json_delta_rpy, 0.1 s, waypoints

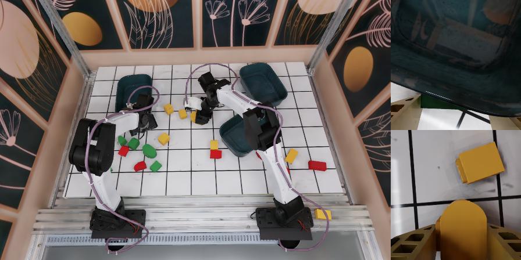R 440 4 25, 4 44 -90, 100 -7 1, 42. L 397 250 21, 40 18 -90, 41 -91 0, 63. Camera -162 -2 956, 50 2 -87, -1 -100 -2

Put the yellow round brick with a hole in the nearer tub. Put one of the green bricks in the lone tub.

{"right": {"position": {"x": 4.4, "y": -12.2, "z": 33.2}, "rotation": {"roll": -0.8, "pitch": -2.8, "yaw": -2.0}, "grip": 0.00}, "left": {"position": {"x": -7.5, "y": -8.5, "z": 36.7}, "rotation": {"roll": -2.1, "pitch": -1.4, "yaw": -1.6}, "grip": 0.24}}
